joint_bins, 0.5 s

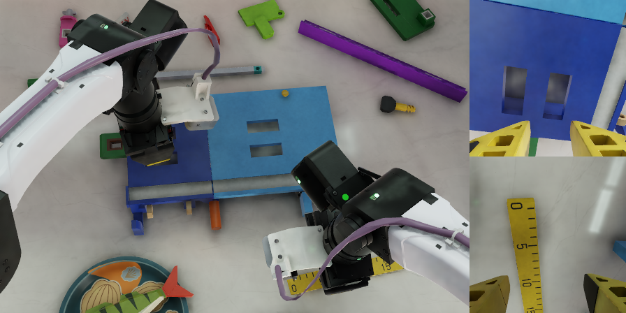R joints 36 82 52 -56 -1 -66, 201 -163 67, 5 6 -100, 98 19 6, 53. L joints -30 122 106 -70 5 46, 368 79 90, 2 -11 -99, -97 -24 1, 29. Camera 3 2 859, 40 -5 -91, -3 -100 4

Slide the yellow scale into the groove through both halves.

127 128 128 128 128 128 147 132 130 130 127 130 150 81
